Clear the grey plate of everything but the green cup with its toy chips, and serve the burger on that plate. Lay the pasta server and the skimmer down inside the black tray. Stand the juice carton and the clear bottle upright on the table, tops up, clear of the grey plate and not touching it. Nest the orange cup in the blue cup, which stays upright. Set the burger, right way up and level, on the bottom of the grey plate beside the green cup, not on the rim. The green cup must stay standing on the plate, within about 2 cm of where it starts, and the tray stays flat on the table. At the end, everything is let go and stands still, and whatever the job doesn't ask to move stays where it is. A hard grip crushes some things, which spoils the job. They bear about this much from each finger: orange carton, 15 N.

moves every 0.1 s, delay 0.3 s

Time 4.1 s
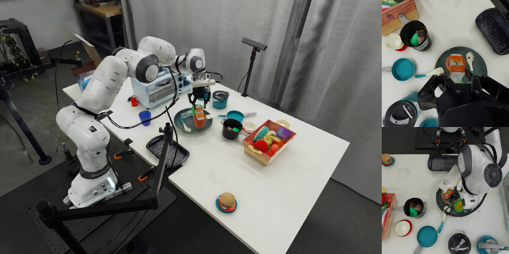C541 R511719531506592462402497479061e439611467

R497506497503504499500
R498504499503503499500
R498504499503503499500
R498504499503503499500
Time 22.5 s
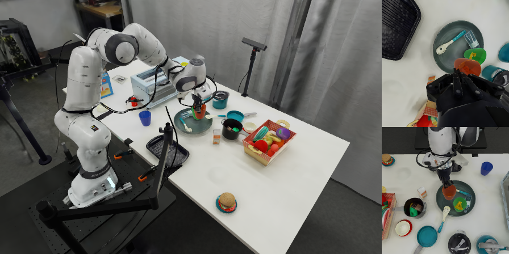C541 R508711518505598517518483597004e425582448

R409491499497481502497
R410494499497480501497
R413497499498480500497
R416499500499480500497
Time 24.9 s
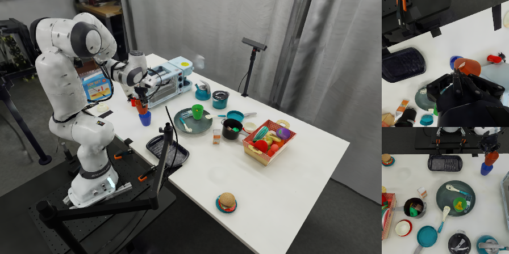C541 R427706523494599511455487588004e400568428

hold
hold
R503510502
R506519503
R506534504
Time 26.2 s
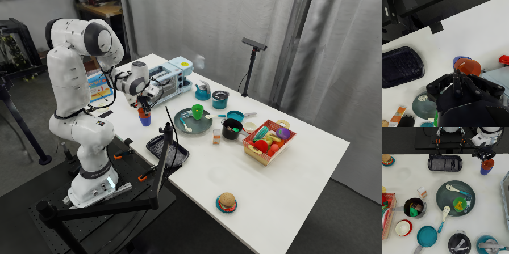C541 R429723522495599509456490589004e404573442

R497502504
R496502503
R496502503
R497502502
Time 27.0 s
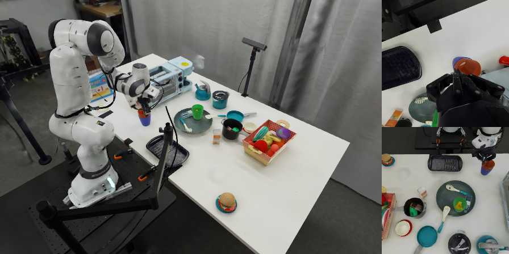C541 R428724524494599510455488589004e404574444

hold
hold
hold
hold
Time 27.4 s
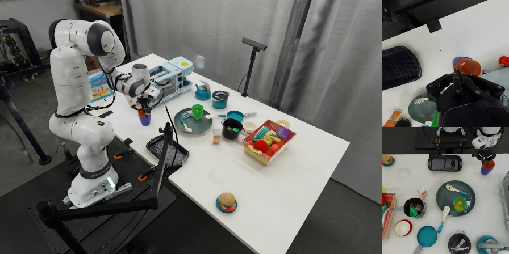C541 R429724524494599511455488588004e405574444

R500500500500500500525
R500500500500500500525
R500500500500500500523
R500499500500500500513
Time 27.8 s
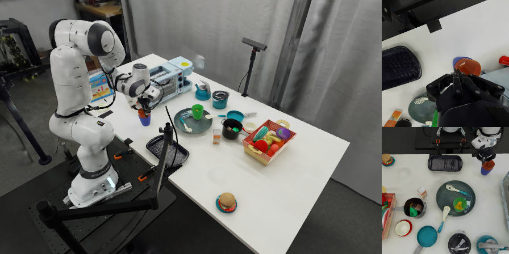C541 R429724524494599511455488588005e405574444

R500490499
R501481498
R502467496500501500500
R503455493
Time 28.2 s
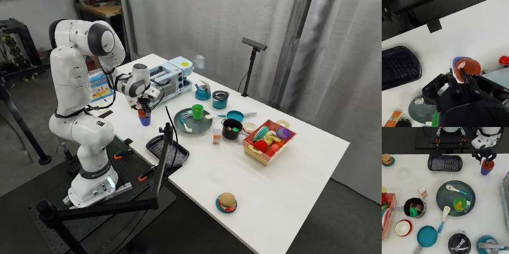C541 R429724524494599511455488588029e405574444

R510454491498508500500
R518457490497514500500
R530470490496524500500
R539483491495532500500
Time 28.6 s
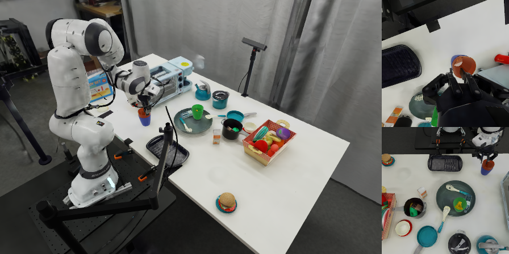C541 R429718525494599512456486589029e404573440

R545496494494537501500
R548504496493540501500
R549512500493541502500
R549517502493541501500
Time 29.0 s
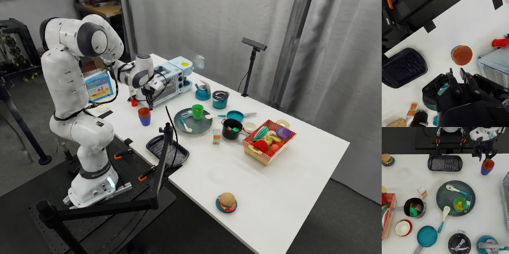C541 R438710525496599513478486597029e404571435

R549521504493541501500
R549523504492541501500
R549524505492541502500
R550524505493541502500
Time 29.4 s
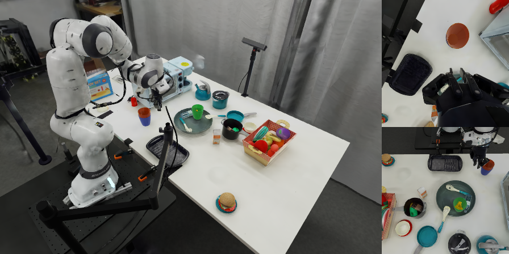C541 R452712525498599511519489597029e408573439

R550525506493541502500
R548525507494541502500
R544525508494539502500
R540523508494537502500
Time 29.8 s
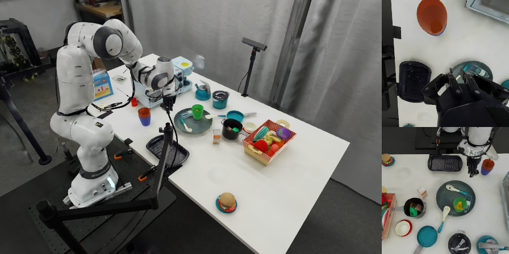C541 R468720526501600507561494579029e414579450

R531518507495530502500
R524514506496523502500
R514507504497515502500
R507501502497509501500
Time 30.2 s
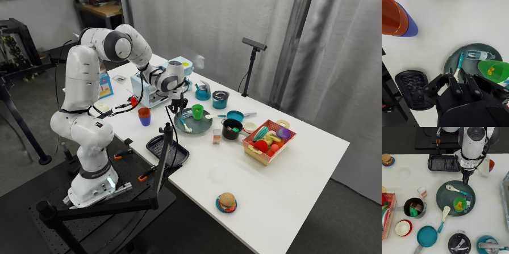C541 R479726527501600503583497555029e418585457

R503497501498505501500
R500495499498504501500
R499495498498503501500
R499495498498503501500
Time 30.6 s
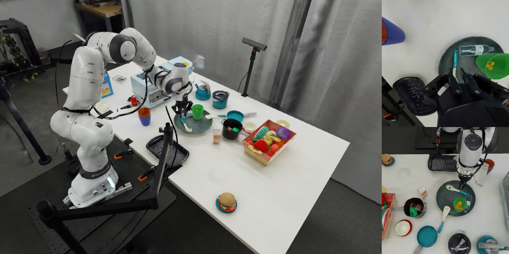C541 R484730529501600502590498543029e421590462

R499496498498502501500
R499496499
R499498499
R499499500
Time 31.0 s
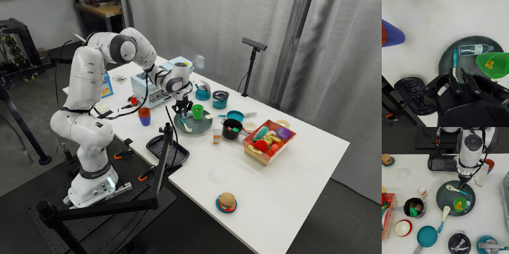C541 R484730529500600501591499542029e421590462

hold
hold
hold
hold
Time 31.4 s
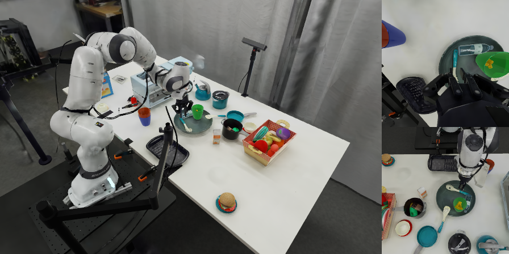C541 R484729529500600500591500541029e420590462

R502508499500500500508
R504516499500499500508
R506528499500499500506
R507538500
R508539502
R508536505502498499500
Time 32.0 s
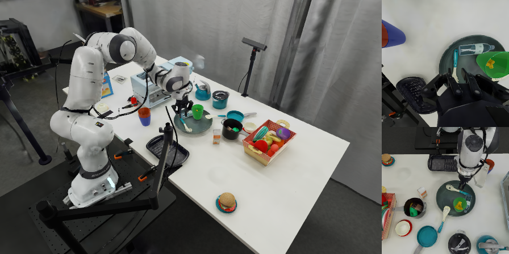C541 R484730528500600499591501541037e420591463

R507528507503498499500
R506521509503498499500
R505513509504498499500
R505508508504498499500
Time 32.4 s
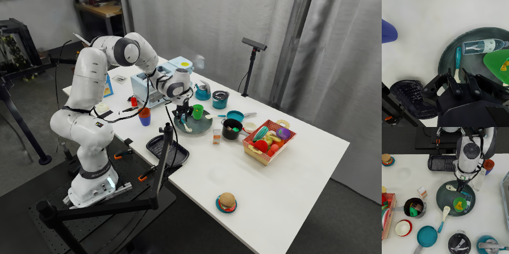C541 R484740526499600497592502540037e422595466

R504505507504498500500
R504505507504498500500
R504505506503498500500
R503505506503498500500
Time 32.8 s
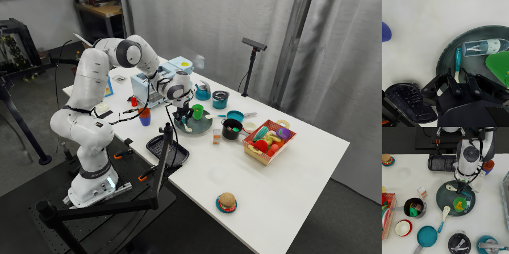C541 R485743527500600497592501540037e423598468

R503505505503499499500
R502504503
R501502502
hold
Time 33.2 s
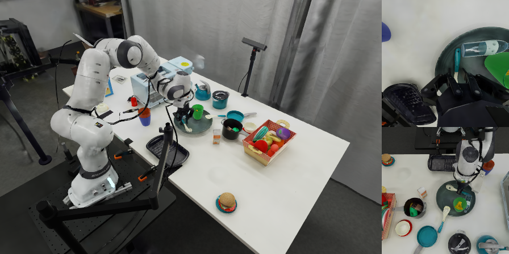C541 R485743528500600499591501541037e424598468

hold
hold
hold
hold
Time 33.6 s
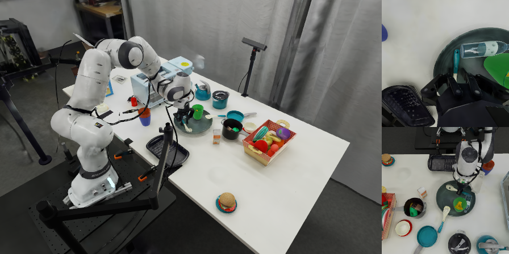C541 R486744529500600500591500541037e425599468

R499499499500500500464
R499499499500500500464
R499499499500500500467
R499499499500500500477
R499499499500500500486
R499499499500500500487
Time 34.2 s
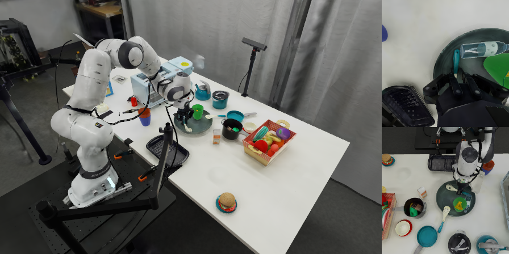C541 R486744529500600500591500541019e425599468

R499499499500500500487
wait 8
R499489499
R499479499
R499461499
R499445497
R496440485497497501490
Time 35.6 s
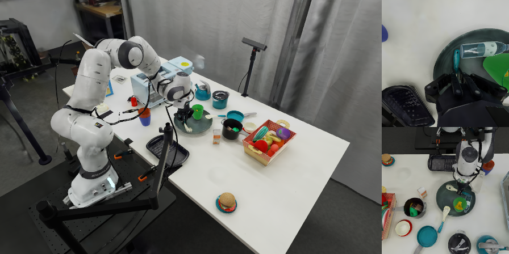C541 R486743529501600501591499541014e424598468

R495440474497495501490
R490449451496490501490
R485458432496486501490
R478471417496483500490
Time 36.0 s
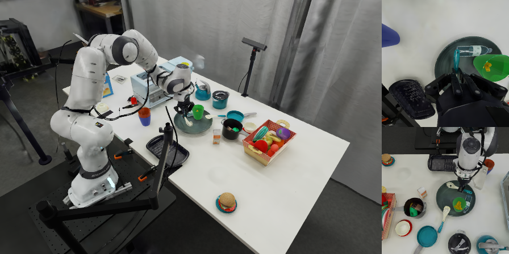C541 R487730531501600503591498542014e421591462

R472480409496481500490
R466491408497482500490
R463500410499483499490
R461513417499486499490
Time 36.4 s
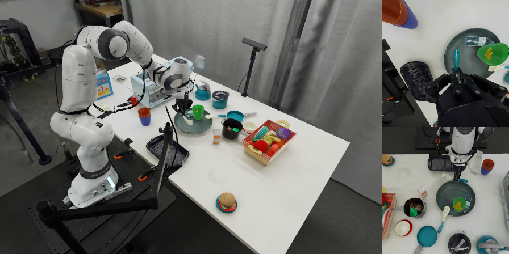C541 R484718514500600501584499553014e417580449

R460523423500489498490
R468534442500493498490
R477542458500496498490
R490547477
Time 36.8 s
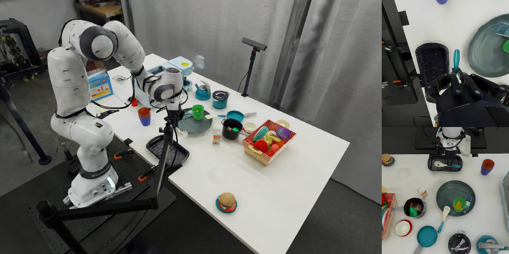C541 R473720489499600500575501566014e413572435

R499552490
R506548498
R509544501
R510535503
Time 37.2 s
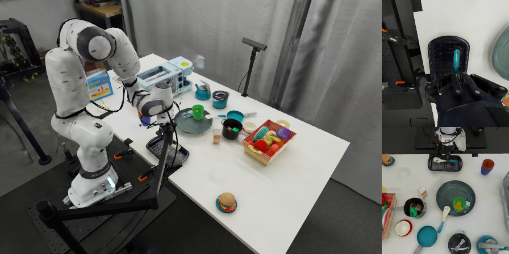C541 R464731476500600501573499569014e413572434

R512527506
R511518507
R510512507
R509508507
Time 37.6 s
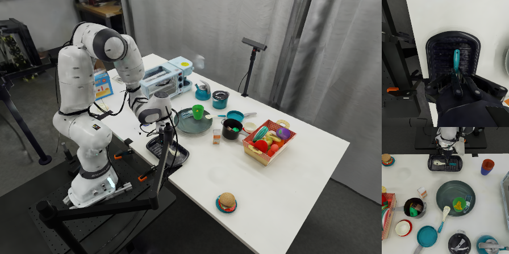C541 R463741474501600500572500569014e418577443

R509506507
R508506507
R508506507
R507506505
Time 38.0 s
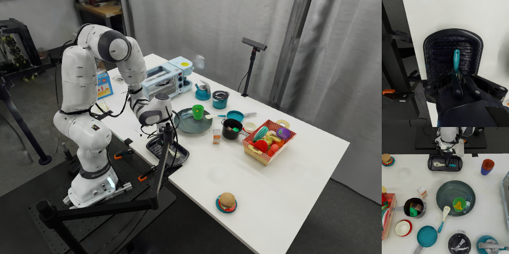C541 R464744474501600500572500569014e421579446

R505505503
R503504501
R500501501
R499499500
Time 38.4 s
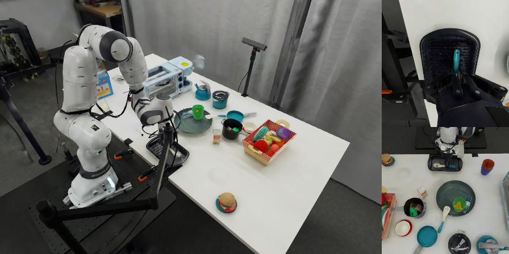C541 R466745475501600500572499569014e422580447

R499498500
R498498500
R498498500
R498498500
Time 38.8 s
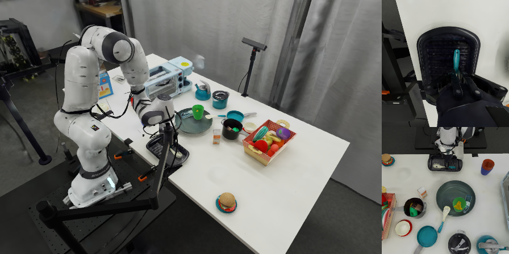C541 R466746475501600500572500569014e423581448

R499498500
R499498500
R499498500
R499498500
R499498500500500501516
R499498500500500501516
R499498499500500501516
R498498499500500501507
R498489499
R498480499
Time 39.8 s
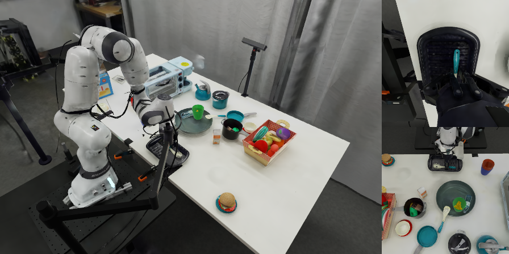C541 R466745476501600500572500569026e422581447

R500461500500499500500
R501445500
R507438508500494498500
R513437515500491498500
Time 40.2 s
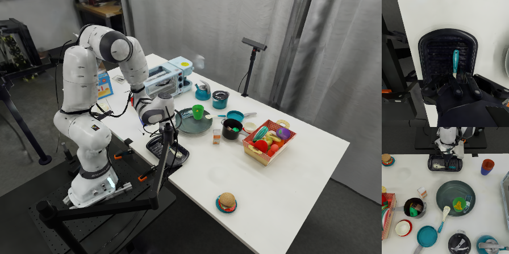C541 R466743476500600500572500569030e420579445

R525448526500485497500
R539459536499480496500
R551474543497476495500
R558487547496473494500
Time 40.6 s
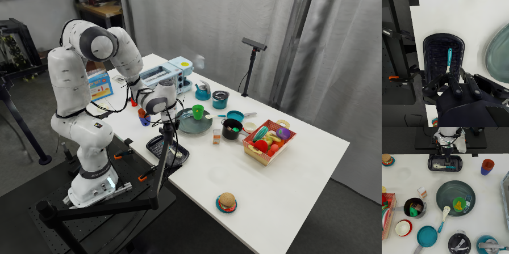C541 R470726480501600501566499575030e413572434

R562500550495472493500
R564510552495471493500
R565518553494471494500
R566522554495472495500
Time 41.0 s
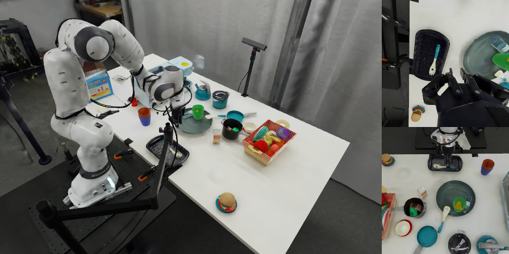C541 R482714493505600504547494588030e412572432

R566525555495472495500
R566526556496472495500
R566528557496472495500
R565529557497472495500
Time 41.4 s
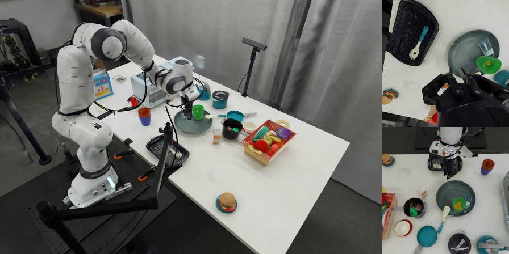C541 R500714510511599504515494599030e420579446

R565530558497472495500
R565532558497472495500
R562533555497473496500
R560533552498475496500
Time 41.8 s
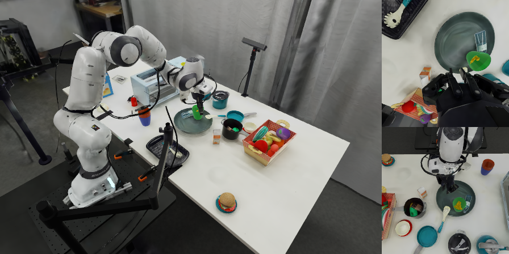C541 R517717525515599506486496599030e430591456

R550531542498480496500
R542528533498484496500
R528523522498490497500
R518518514498494498500
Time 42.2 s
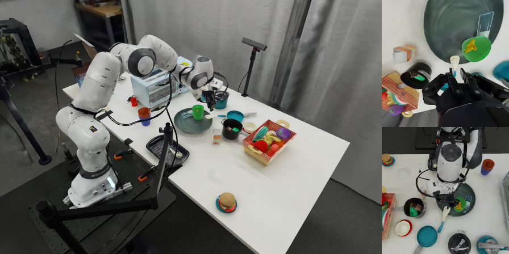C541 R530721538516598510463497593030e439603462

R512514508497497498500
R508512504497498498500
R507512502497499498500
R506513500497499498500
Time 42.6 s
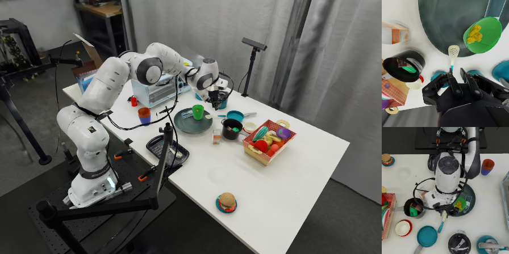C541 R536724544516598512455497589030e444612464

R505512500
R504509500
R503505500
hold
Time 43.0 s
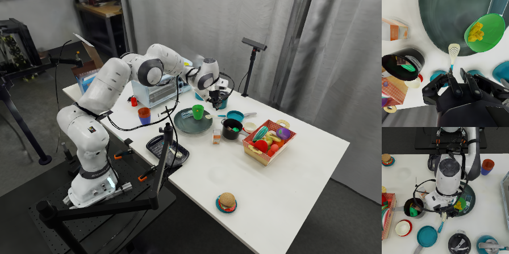C541 R538726545517598510453499588030e445614465

R501498500
R500497500
R499498500
R498499499
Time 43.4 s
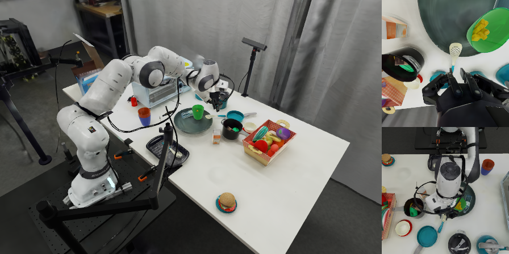C541 R539728545518598509453500588030e445617466

R497499499
R497499499
R498499499
R498499498
R498499498
R500507498500500500507
R503515499500499500507
R505527500500499500505
R508537501
